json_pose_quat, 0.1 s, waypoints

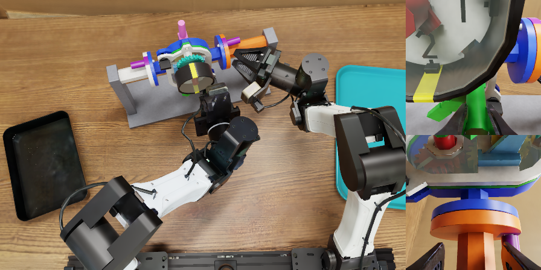R 475 -35 188, 48 88 1, -1 0 100, 46. L 382 39 189, 95 23 -20, 23 -97 0, 15. Camera 30 42 908, 33 2 -94, -2 -100 -2
{"right": {"position": [0.475, -0.035, 0.188], "rotation": [0.175, 0.171, 0.684, 0.687], "gripper": 0.046}, "left": {"position": [0.382, 0.039, 0.189], "rotation": [0.074, -0.770, -0.090, -0.627], "gripper": 0.015}}

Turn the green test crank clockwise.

{"right": {"position": [0.475, -0.035, 0.187], "rotation": [0.175, 0.168, 0.684, 0.688], "gripper": 0.045}, "left": {"position": [0.383, 0.035, 0.174], "rotation": [0.085, -0.772, -0.087, -0.624], "gripper": 0.008}}
